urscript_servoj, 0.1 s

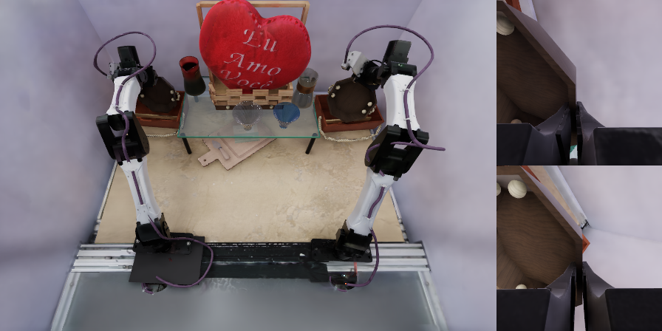R joints -12 128 131 -46 -18 -72, 589 -407 231, 74 15 -65, 64 -44 63, 6. L joints 14 137 129 -30 -2 -77, 640 437 174, 75 23 -62, 65 -8 76, 6. Camera -144 12 857, 48 1 -88, 4 -100 1
servoj([-0.2103, 2.2335, 2.2878, -0.8027, -0.3099, -1.2493]) # right
rq_move(239) # right
servoj([0.2459, 2.3850, 2.2467, -0.5175, -0.0433, -1.3418]) # left
rq_move(239) # left

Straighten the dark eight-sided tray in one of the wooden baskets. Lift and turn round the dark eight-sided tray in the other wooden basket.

servoj([-0.2313, 2.2710, 2.2946, -0.7197, -0.4919, -1.5192]) # right
rq_move(255) # right
rq_move(255) # left
